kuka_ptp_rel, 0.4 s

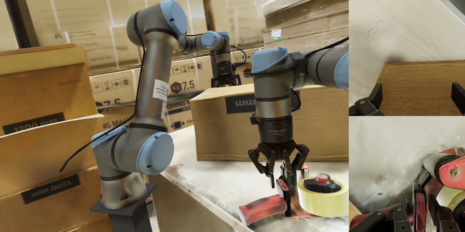R joints 15 -99 -122 -49 90 91, 4 1 68, 0 1 -100, 23 -97 -1, 31. L joints -102 -120 -69 -91 88 -11, 605 206 198, -18 0 -98, -3 -100 0, 88. Camera -561 2 389, 90 39 -20, 36 -92 -18

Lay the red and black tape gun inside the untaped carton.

R: PTP_REL {A1 0.02, A2 -0.57, A3 -0.33, A4 0.98, A5 0.00, A6 -0.03}
R: GRIP(31.7)
